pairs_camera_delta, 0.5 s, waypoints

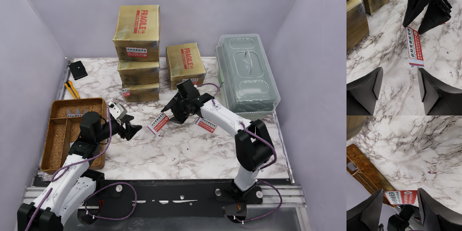R -23 -8 974, -48 8 87, 64 71 29, 52. L -162 26 894, 76 -42 49, 64 62 -46, 54. Camera 982, 1 -46 -89

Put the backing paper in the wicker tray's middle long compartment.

R: position x=-8 y=-31 z=-27 rotation rx=+2.6 ry=-5.6 rz=+11.1 grip=-6 | L: position x=+0 y=+0 z=+0 rotation rx=+0.0 ry=+0.0 rz=+0.2 grip=+1
